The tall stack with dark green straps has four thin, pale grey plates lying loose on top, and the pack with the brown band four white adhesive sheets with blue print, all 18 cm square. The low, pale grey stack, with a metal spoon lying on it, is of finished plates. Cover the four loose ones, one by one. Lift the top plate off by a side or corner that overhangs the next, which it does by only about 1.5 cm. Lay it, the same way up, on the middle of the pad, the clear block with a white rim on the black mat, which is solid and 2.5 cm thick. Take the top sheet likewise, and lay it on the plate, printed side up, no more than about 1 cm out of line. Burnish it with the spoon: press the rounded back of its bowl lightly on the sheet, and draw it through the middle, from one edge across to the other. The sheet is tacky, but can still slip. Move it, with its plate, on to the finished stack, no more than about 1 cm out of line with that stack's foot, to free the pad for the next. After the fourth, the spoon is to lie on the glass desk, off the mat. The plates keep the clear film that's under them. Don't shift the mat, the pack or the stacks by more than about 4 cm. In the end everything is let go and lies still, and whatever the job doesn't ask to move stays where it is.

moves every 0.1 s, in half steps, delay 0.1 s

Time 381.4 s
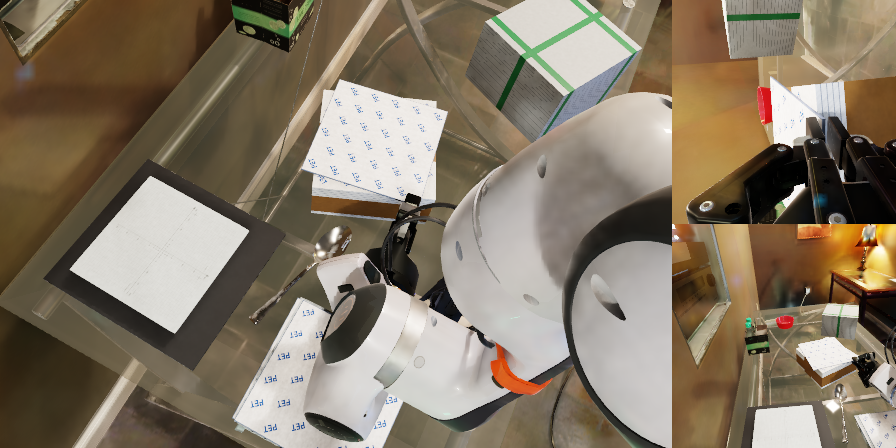C563 R540679353534525591491597477012e553550271

R498494501
R497494497
R497494497
R499494496
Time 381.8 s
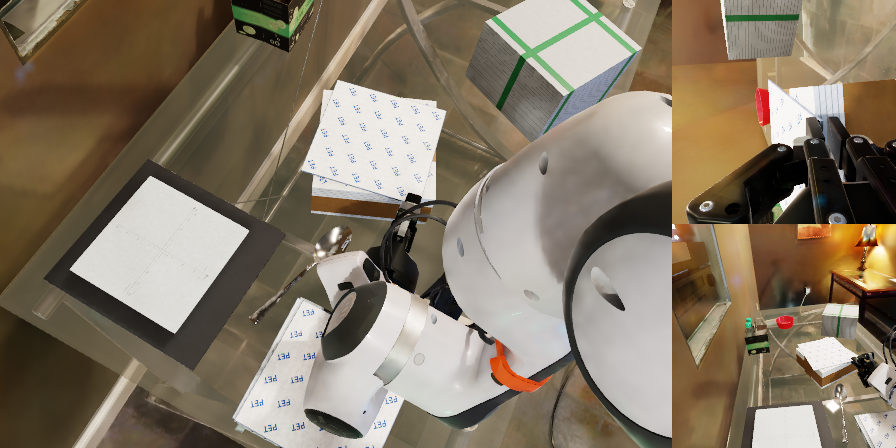C563 R540679353535525590491597477012e554550271

R501494497
R503494497
R503494497502500499488
R500492496502500499488
